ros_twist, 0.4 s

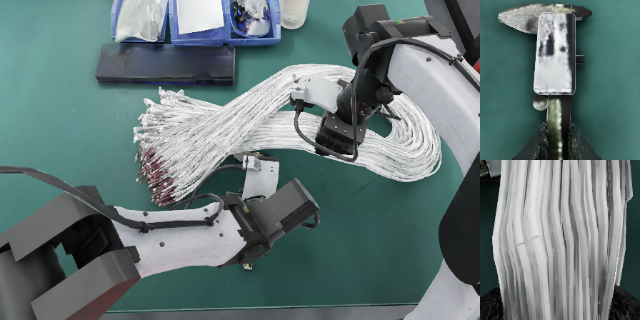R 361 -167 115, 5 23 -97, 94 -34 -4, 65. L 283 -42 17, 63 -6 -77, -12 -99 -2, 16. Camera -2 -1 712, 47 -2 -88, -2 -100 1

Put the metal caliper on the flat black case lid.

right_twist: {linear: {x: -0.001, y: -0.001, z: -0.001}, angular: {x: 0.00, y: 0.00, z: 0.00}}
right_gripper: {position: 0.024}
left_twist: {linear: {x: -0.131, y: 0.016, z: 0.007}, angular: {x: -0.01, y: -0.01, z: 0.00}}
left_gripper: {position: 0.000}
